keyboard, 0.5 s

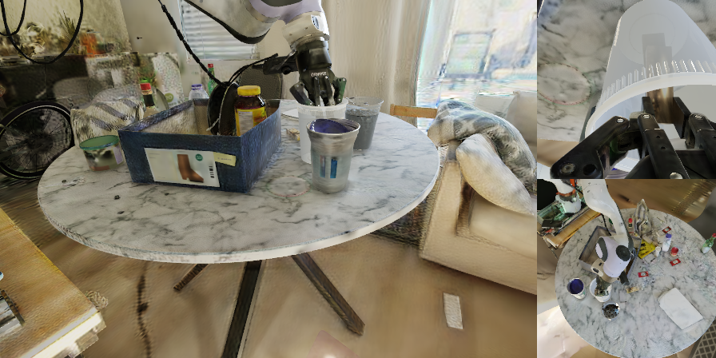R 118 182 629, 16 90 -40, 92 0 38, 24. Camera 280, -2 46 89, 100 5 0

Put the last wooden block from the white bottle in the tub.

> s1 x24
